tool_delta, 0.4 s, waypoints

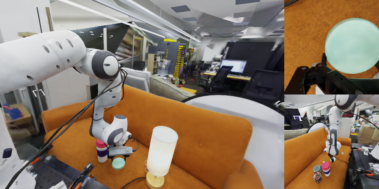R -112 711 594, -2 100 -6, -98 -3 -19, 81. Camera 799, 2 34 94, 100 -7 0

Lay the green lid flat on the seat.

R513501563502497507491
